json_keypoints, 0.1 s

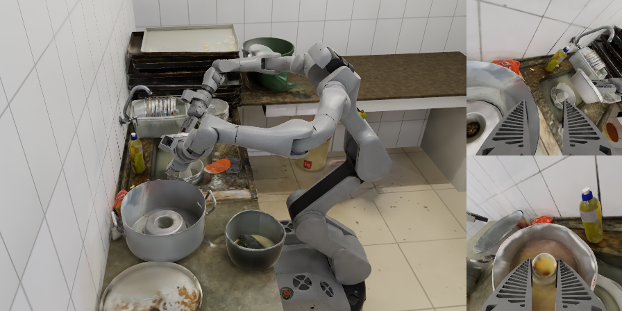R 585 -152 190, 48 69 -54, 50 -73 -48, 48. L 617 183 274, 30 -66 -69, -48 -73 49, 69. Camera 517 1574 1254, -8 -82 -56, -100 10 0
{"right": {"points": [526.8, -234.2, 255.0, 567.7, -127.2, 205.8, 601.4, -176.5, 173.5]}, "left": {"points": [580.6, 262.1, 356.3, 595.7, 150.7, 295.2, 638.4, 215.7, 252.1]}}

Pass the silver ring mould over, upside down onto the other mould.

{"right": {"points": [521.2, -227.3, 254.9, 573.3, -126.3, 212.7, 589.1, -149.5, 191.4]}, "left": {"points": [576.5, 256.2, 356.8, 591.8, 136.1, 314.6, 631.0, 194.8, 258.3]}}
